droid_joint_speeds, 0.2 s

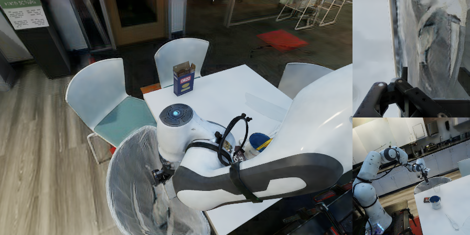R joints 46 50 -3 -93 4 142 41, 501 462 59, -1 0 -100, 4 100 0, 74. Camera 294 569 662, 58 -30 -76, -44 -90 2

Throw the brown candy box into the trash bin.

[-0.04, -0.29, -0.06, -0.51, 0.05, 0.22, 0.01, 0.00]
